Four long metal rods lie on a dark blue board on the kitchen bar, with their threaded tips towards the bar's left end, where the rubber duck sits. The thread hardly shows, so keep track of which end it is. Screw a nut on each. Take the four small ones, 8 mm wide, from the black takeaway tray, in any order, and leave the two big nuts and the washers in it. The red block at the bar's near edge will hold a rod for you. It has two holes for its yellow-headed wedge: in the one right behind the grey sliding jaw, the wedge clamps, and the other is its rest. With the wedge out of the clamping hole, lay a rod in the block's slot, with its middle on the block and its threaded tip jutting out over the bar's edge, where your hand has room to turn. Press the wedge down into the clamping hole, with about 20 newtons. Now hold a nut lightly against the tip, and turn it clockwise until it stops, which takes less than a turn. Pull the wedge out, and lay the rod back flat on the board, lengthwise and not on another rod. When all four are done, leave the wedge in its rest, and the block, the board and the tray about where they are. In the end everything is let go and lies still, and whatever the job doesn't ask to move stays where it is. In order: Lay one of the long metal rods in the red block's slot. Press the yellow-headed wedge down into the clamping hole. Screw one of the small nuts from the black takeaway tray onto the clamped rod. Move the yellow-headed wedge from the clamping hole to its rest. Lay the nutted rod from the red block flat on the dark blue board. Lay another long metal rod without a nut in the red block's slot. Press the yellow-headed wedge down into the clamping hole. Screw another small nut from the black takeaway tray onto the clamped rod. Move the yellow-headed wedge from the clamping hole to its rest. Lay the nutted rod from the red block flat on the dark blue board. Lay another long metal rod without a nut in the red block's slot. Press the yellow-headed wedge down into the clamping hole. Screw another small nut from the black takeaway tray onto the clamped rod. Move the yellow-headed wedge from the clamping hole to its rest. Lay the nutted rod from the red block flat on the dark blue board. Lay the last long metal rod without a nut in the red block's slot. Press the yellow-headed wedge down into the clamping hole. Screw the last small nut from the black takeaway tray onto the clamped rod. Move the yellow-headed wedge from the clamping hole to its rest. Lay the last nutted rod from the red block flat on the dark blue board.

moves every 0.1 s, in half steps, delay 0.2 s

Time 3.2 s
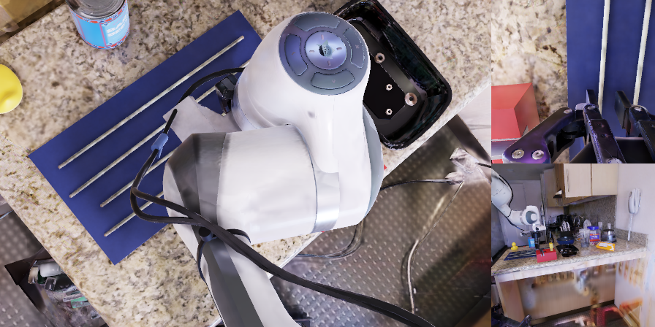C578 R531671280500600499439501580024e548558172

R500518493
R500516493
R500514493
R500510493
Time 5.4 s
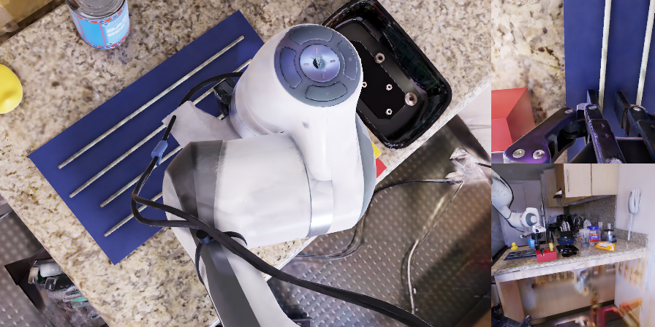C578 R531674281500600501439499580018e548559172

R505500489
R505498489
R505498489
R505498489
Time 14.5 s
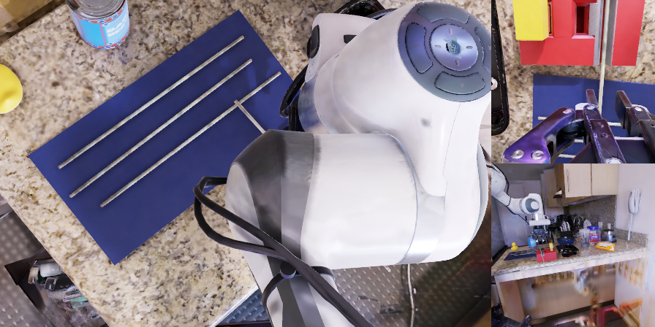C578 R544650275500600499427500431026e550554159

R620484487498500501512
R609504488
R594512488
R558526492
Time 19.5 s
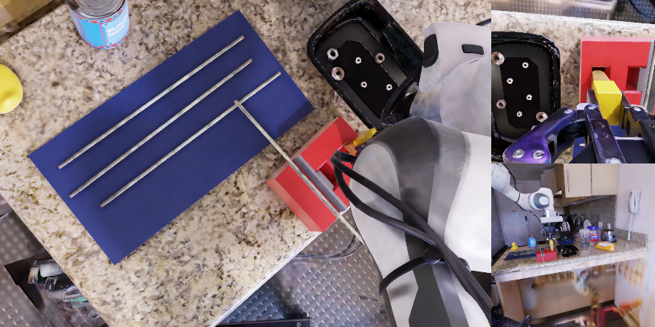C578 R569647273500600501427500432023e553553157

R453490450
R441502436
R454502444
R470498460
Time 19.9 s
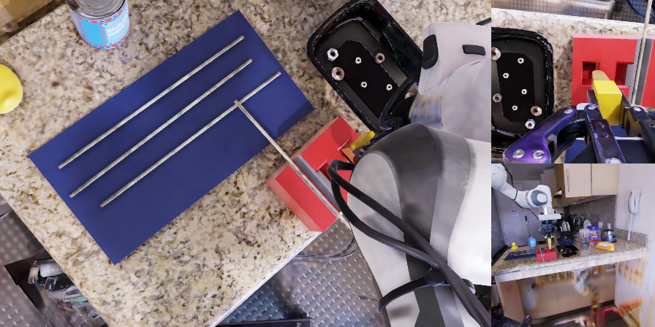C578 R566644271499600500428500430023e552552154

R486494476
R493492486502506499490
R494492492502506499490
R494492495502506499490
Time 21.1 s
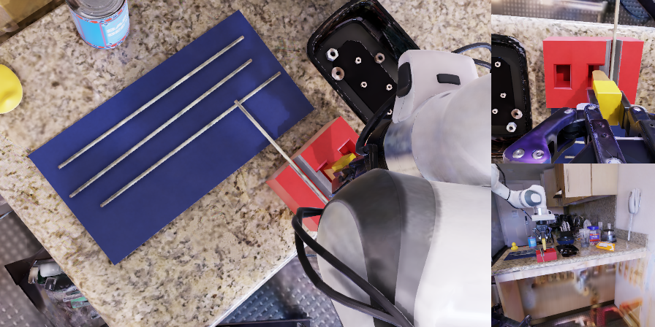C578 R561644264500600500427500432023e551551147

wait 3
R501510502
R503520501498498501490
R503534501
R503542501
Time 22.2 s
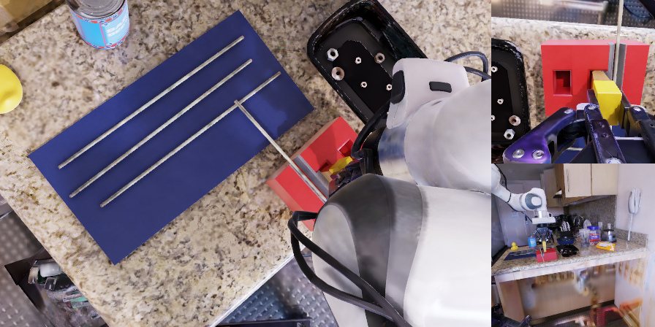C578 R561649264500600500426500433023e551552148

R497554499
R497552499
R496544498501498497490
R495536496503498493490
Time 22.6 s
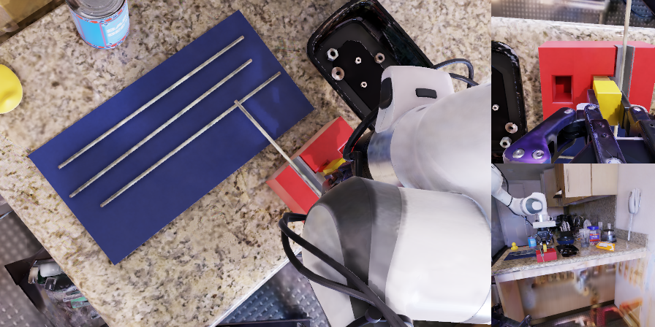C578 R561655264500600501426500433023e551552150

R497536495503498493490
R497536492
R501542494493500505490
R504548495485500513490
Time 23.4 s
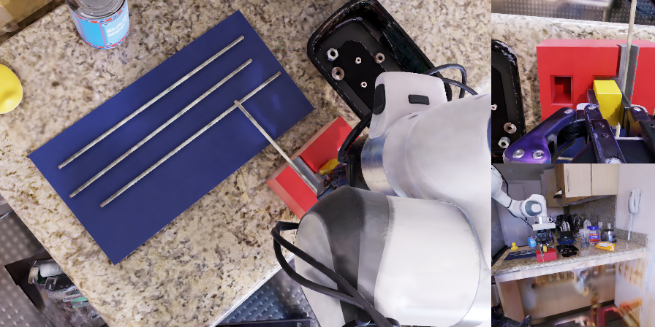C578 R561657265500600503427502432023e551552150

R500570490493498500490
R500570490493498500490
R502546492491498501490
R502522496491498501490
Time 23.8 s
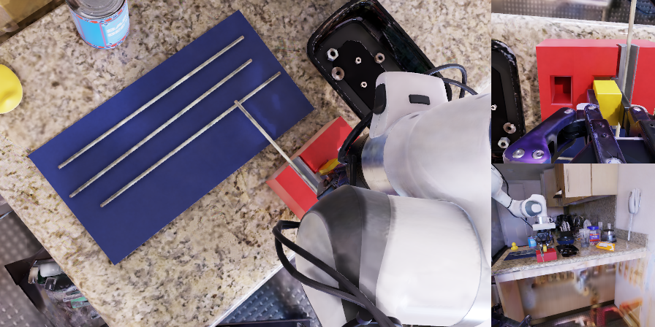C578 R561657265499600503426502432023e551552150

R502522496491498501490
R502522496491498501490
R502522496491498501490
R502522496491498501490
R502522496491498501490
R502522496491498501490
R502522496493498500490
R502522496493498500490
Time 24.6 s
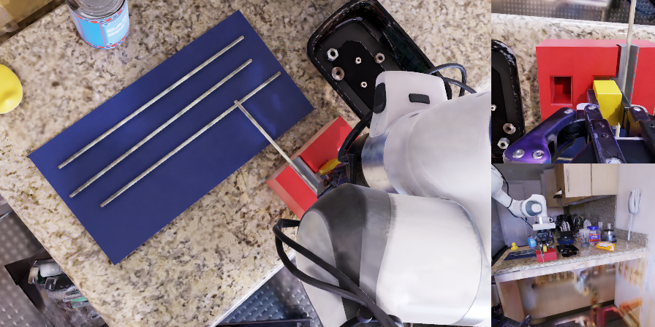C578 R561657265499600502426501432023e551552150

R502522496493498500490
R502522496493498500490
R502522496493498500490
R502522496493498500490
R502522496493498500490
R502514496493498500490
R502506496493498500490
R502506496494498499525
R502506496494498499525
R502506496496498501525
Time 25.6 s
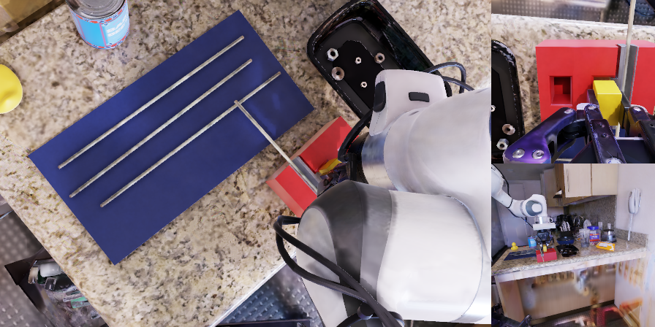C578 R561657265499600501427500432023e551552150

R502502499497500499518
R501496502497500499509
R501494502
R502492503
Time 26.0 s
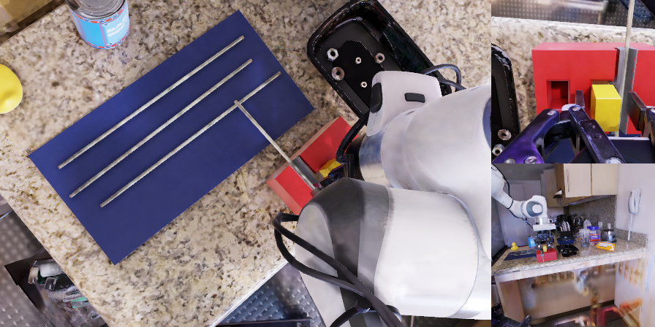C578 R561658264499600499427499432048e552552151

R502494503
R502496503
hold
hold
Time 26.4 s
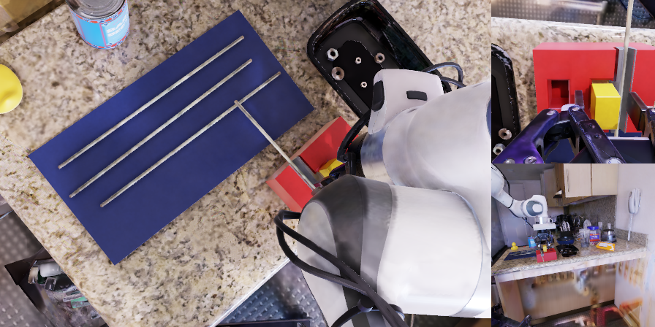C578 R561657264499600499426499432048e552552151

hold
hold
R500472500
R500444500
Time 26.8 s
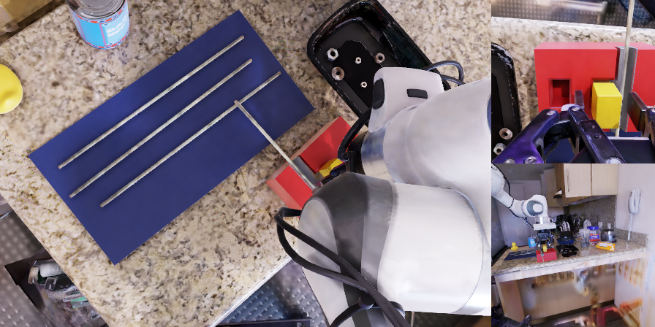C578 R561657264499600499427499432048e552552152

R507420507503500501474
R515406511503502501474
R547438536503506501476
R574476558502508499485
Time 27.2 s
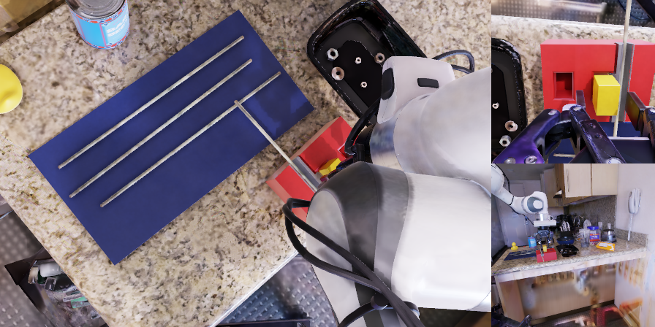C578 R561651265499600498427498432041e552552152

R598512578500510500494
R606536594498510501500
R600552596498508501500
R589556594500508500500
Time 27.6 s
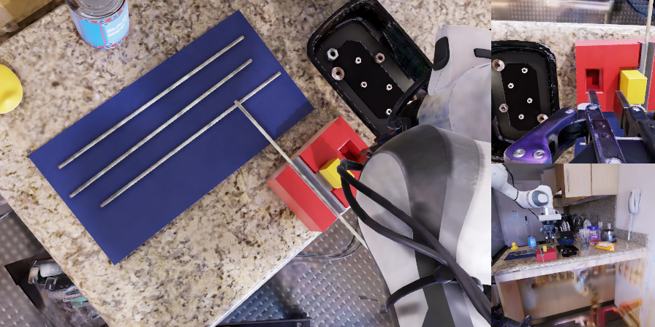C578 R572645272500600500423500436021e553553156

R569562581
R555562572
R542566561
R535566551
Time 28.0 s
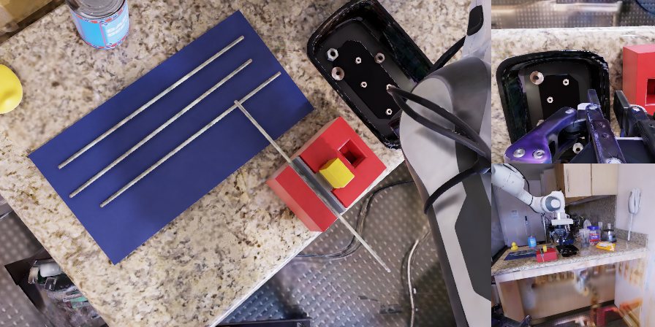C578 R585654283500600498420499439021e558558171

R523546537
R514524527
R505504518
R500494514
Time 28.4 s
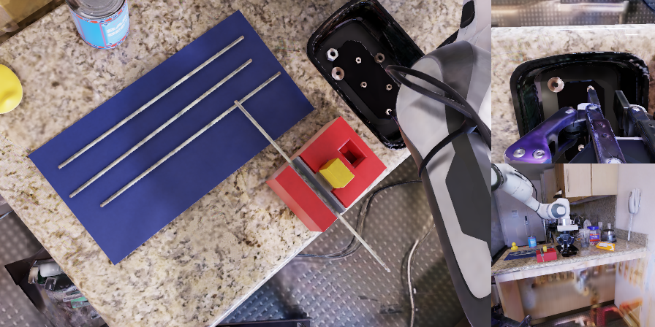C578 R590664288500600497420498440021e560562179

R499492513
R500494510
R497496507
R495498503
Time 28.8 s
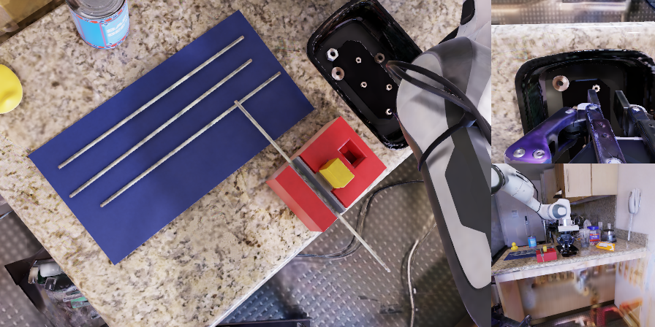C578 R591664290500600498421499439021e561563180

R494500502
R494500499
R496502498
R498502497
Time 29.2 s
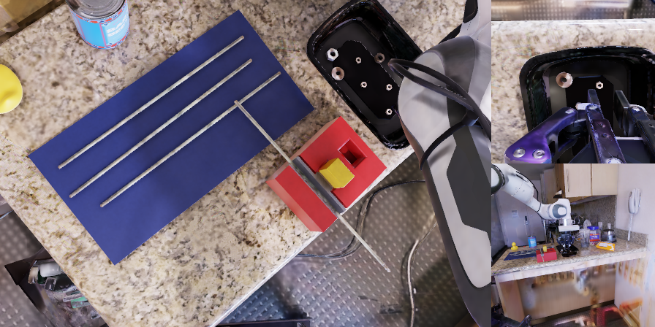C578 R591663291500600500421500439021e561563180

R499502496
R499502496
R499502496
R498500497
hold
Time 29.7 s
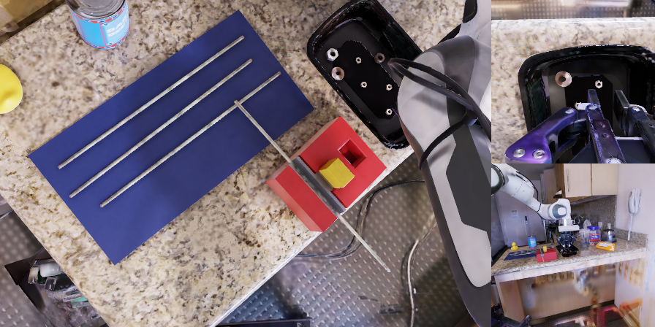C578 R591664291500600500421500439021e561563180

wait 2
R499514498
R502528499500498500500
R502536499
R501534502498496501500
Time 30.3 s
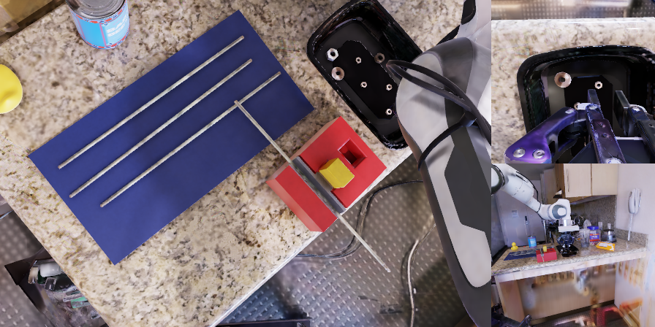C578 R591665291500600500421500439021e560563180

R501532504
R503530508
R504530509
R504530509
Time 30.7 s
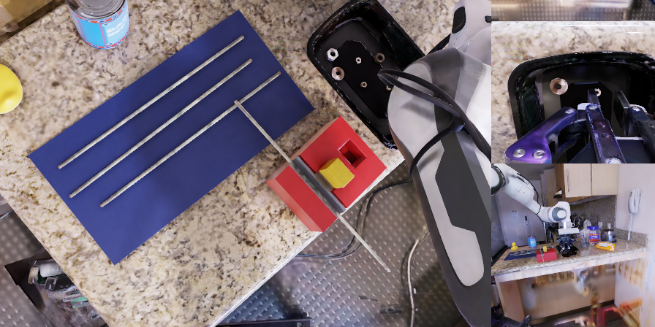C578 R590668290500600500422499438021e561563180

R504526509
R502524510
R502524510
R502520510
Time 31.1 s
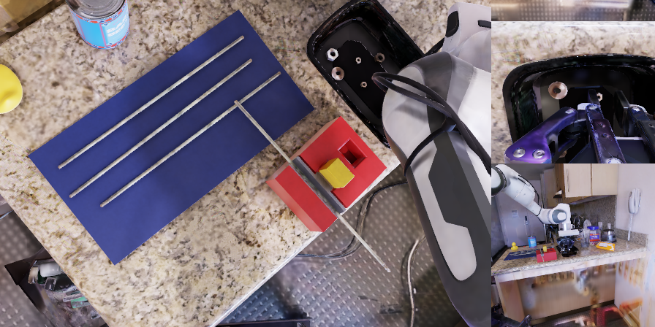C578 R590671290500600500422499438021e561564181

R502516510
R501512509
R501510509
R503508508
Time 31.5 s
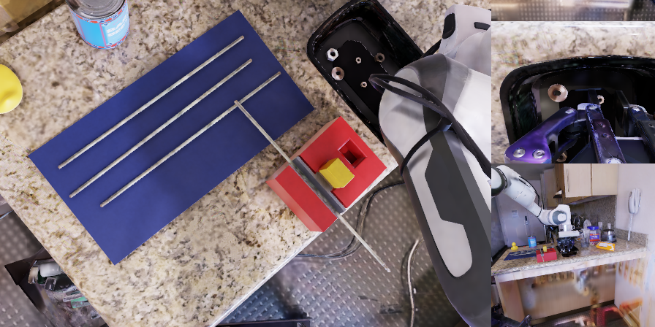C578 R591673290500600500422499438021e561565182

R503506508
R503502508
R503498508
R502498506
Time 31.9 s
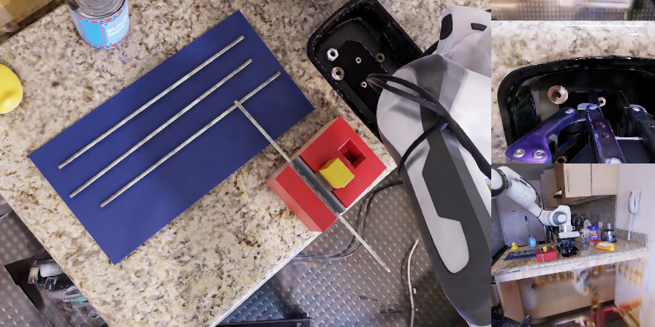C578 R591674290500600499422499438021e561565182

hold
hold
hold
R498498497
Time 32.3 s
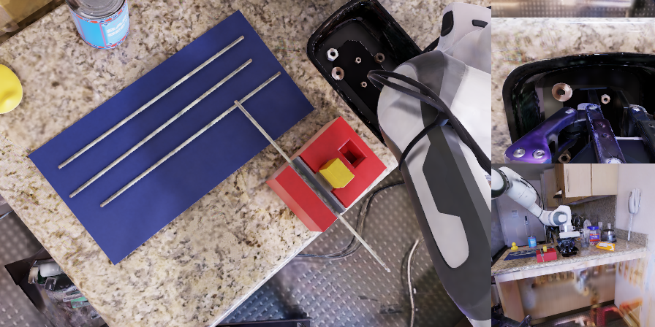C578 R591674291500600500422500438021e561566183

R497498495
R497500495
R498500497
R499498496
hold
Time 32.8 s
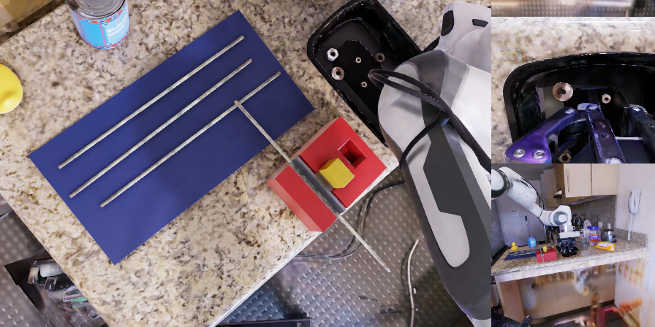C578 R591674291499600500422499438021e561566183

hold
hold
hold
R499498498502498499478
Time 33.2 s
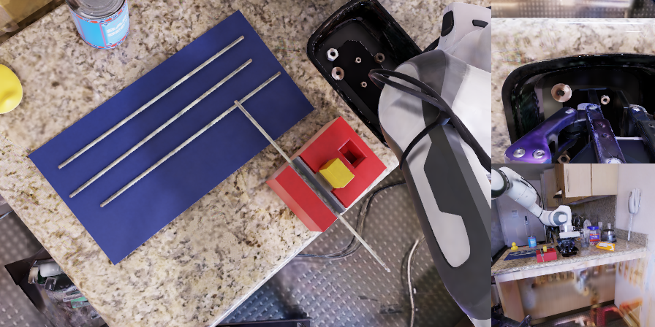C578 R591674291499600499422499438021e561566183

R499498498502498499478
R499498498502500499480
R501498497502500499489
R501498497502500499494
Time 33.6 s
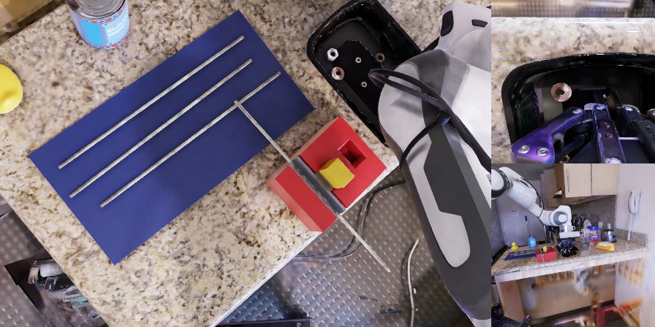C578 R591674291499600499422499437008e561566183

R501500497502500499494
R501500497502500499494
hold
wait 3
R500494500
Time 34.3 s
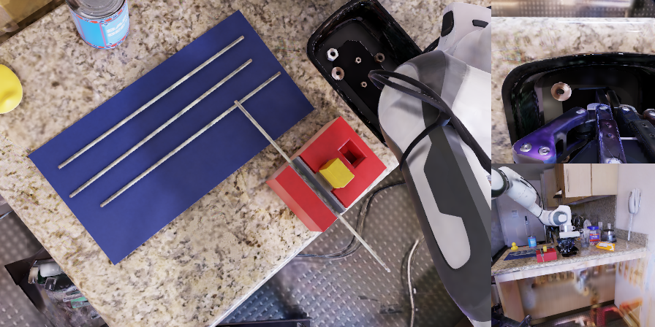C578 R591674291499600500422499437006e561565183

R500486500
R501448502
R500414500
R500376493499502503494
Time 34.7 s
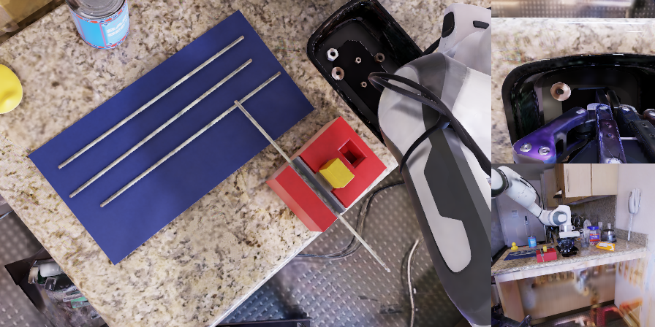C578 R591673291500600501422500437006e561565182

R502352489501506504494
R500376458515524521494
R498412431529542538494
R498458402536556555494
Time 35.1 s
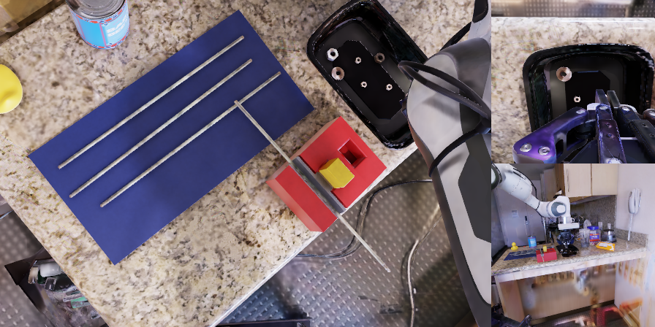C578 R591657291498600504421501438006e560561175

R500488384539562563494
R497502376538560569494
R494506375536558573494
R490502380534554577494
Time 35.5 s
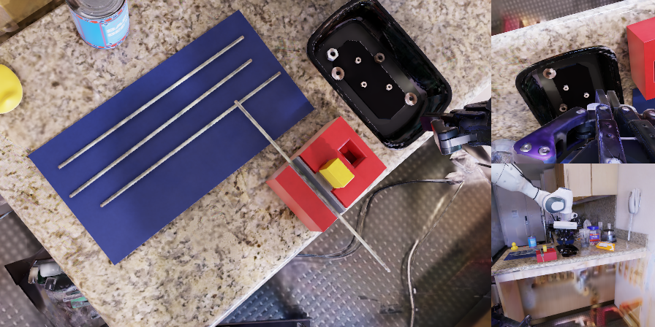C578 R591648280474593525409486460006e559554159

R489498386530552579494
R487492390526546584494
R485486394525540589494
R487480397525534592494
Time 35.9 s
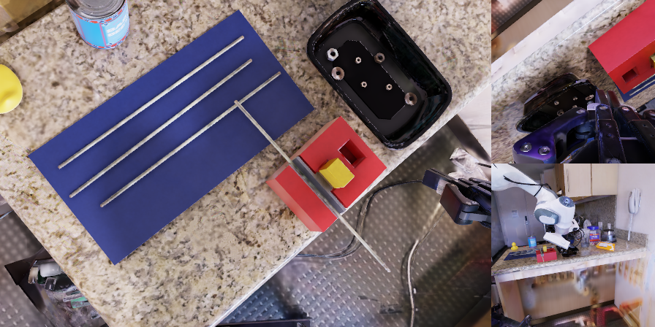C578 R591651262452572550413454483006e558551144

R492478401524530595494
R498480402522524594494
R504484405519518594494
R518500414515512575494
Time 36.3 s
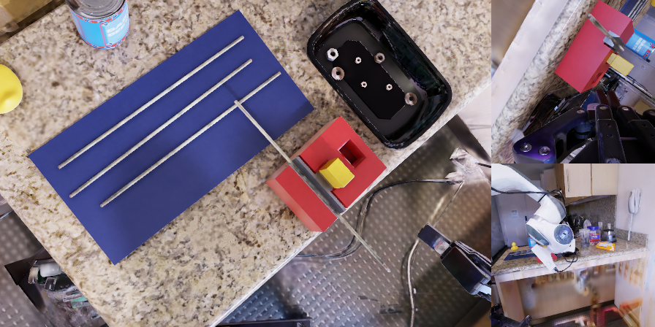C578 R588650244436539567442419491006e560551137

R529516422511508558494
R537528431508504540494
R537532433506500530494
R531526454503498518494
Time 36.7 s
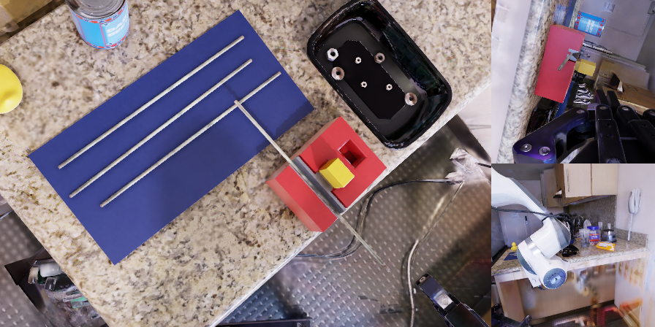C578 R588650228433508574475404488006e566552142

R527516472501494509494
R521504488501492504494
R517498493501492502494
R517496493500492500494
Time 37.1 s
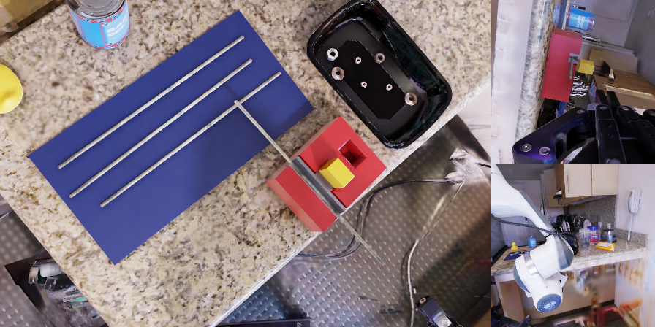C578 R590654222435500576484402487006e573555148

R515496494500492500494
R515498494500494500494
R512502496
R506504498
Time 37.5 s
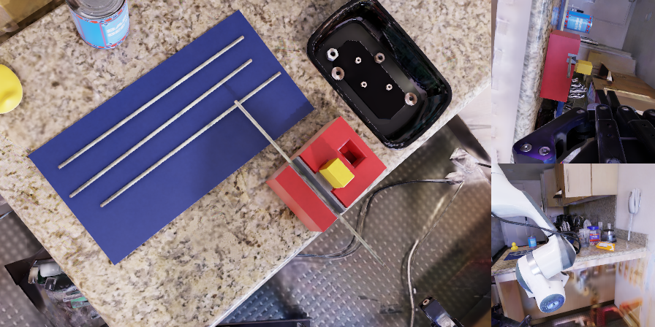C578 R591653222433500574484402486006e574555150

hold
hold
R497498502
R497496502
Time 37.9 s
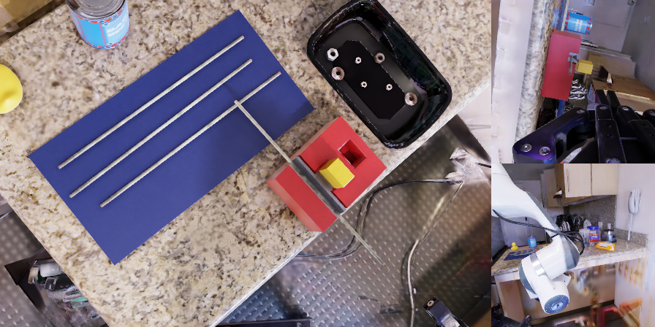C578 R593654221432500573485402486006e576556152

R497496502
R498496501
hold
hold
hold
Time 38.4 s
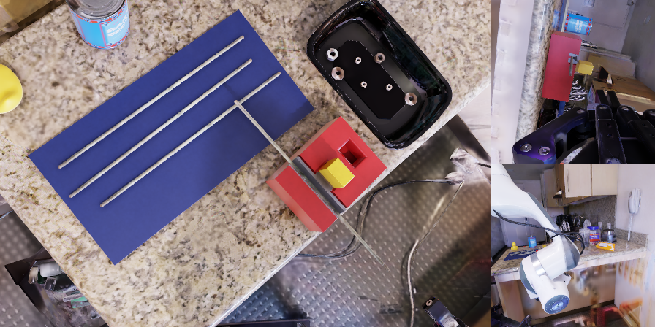C578 R592654221432500573485402486006e576556152

hold
R483516517e503504515
R454552546e513516547
R441572558e518522565
R451570549e520522561
R472556529
R494536516
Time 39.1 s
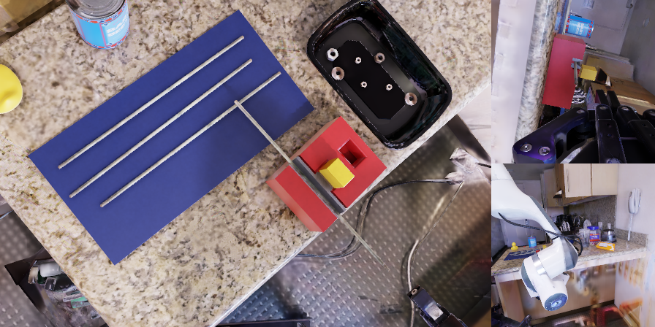C578 R587657226431499572485402484006e576557155

R507522510498506501494
R510516510498506501494
R506514508
R503512505
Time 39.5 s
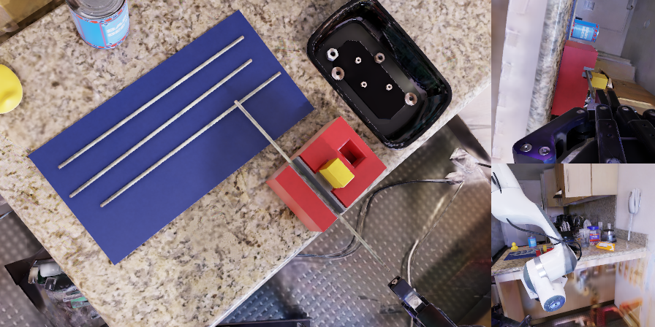C578 R584661228431499572485402485006e577558159

R502508503
hold
hold
hold
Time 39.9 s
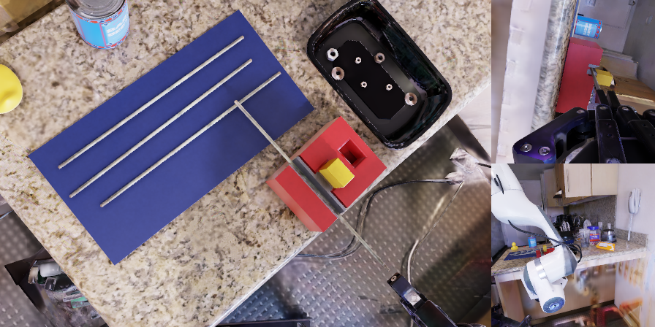C578 R584663228432500573485402486006e578559161

hold
R498498501
R497500502
R497500502
R497500502
R497500502
R497500502
R495500503
R495500503
R495500503
R495500503
R495500503
R493500505
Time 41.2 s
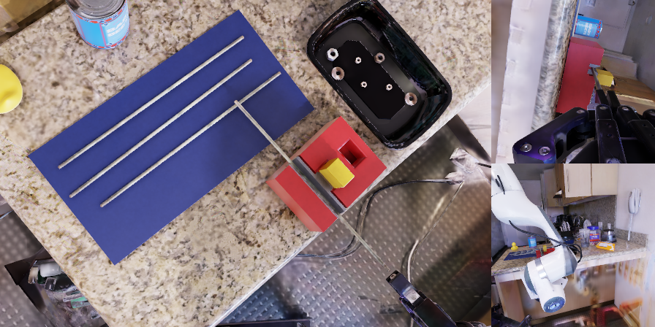C578 R584663229432499573485402486006e578559161

R493500505
R492500503
R492500503
R494498502
R494498502
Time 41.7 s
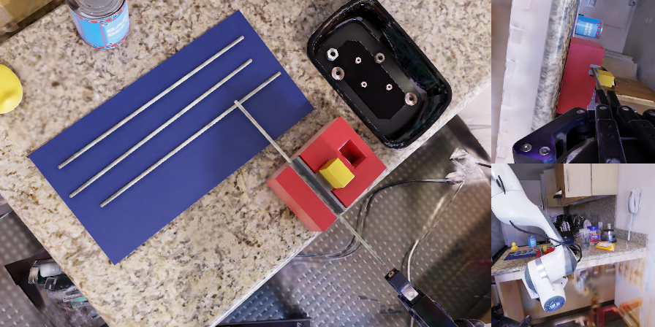C578 R584663230432500573485402486006e578559161

R496498501
R496498501
R494498499
R494498499
R494498499
R494498499
R496498498
R496498498
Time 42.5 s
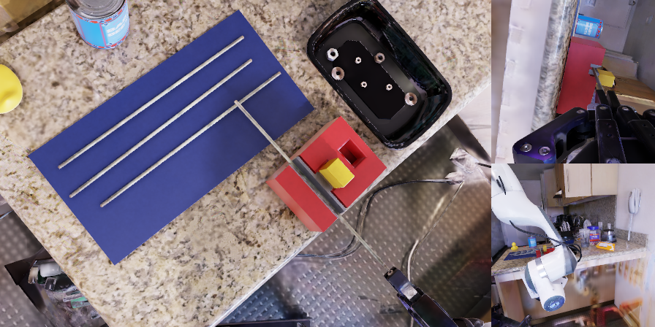C578 R583663231432500573485402486006e578559161

R496498498
R496498498
R496498498
R496498498
R494498499
R492498503
R494498502
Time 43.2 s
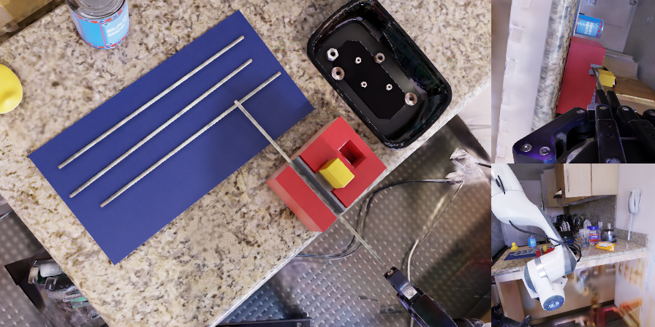C578 R583663231432500573485402486006e577559161

R493498500
R494498499
R494498499
R494498499
R494498499
R494498499
R494498499
R494498499
R494498499
R494498499
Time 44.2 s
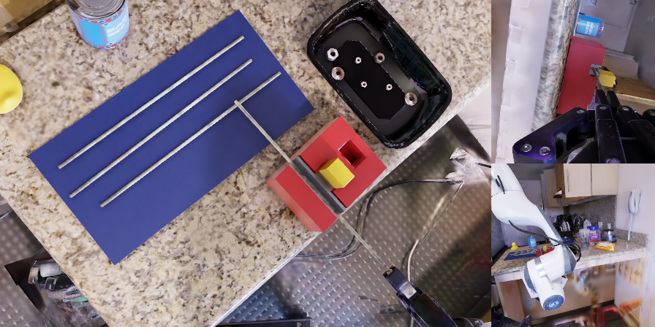C578 R583663231432500574485402486006e577559161

R494498499
R494498499
R496498501471498532494
R496498501467498537494
R498498504444498560494
R498498504454500549494
R498498504439500567494
R498498504453500552494
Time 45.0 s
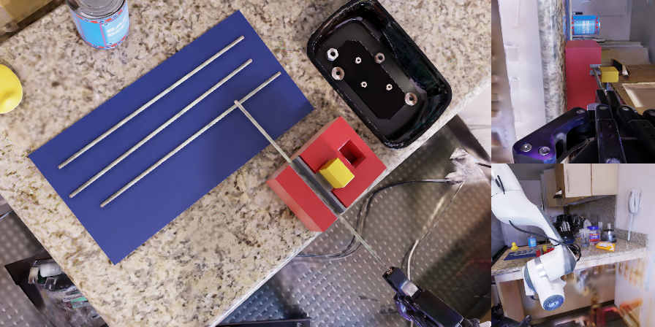C578 R583663231432500573506400505006e577559161

R498498504439500567494
R498498504452500553494
R498498504437500568494
R498498504452500553494
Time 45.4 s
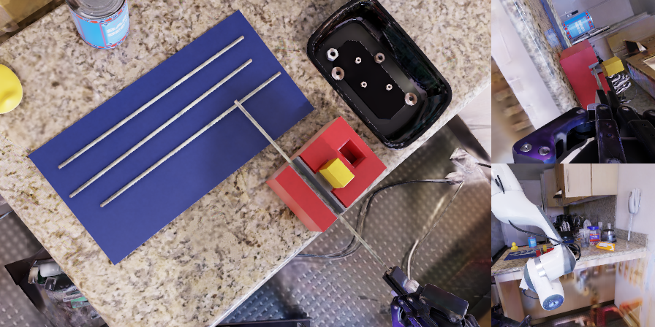C578 R583663231432500574535412532006e577558161

R499498506437500568494
R499498506452500553494
R501498504437500568494
R501498504450500554494
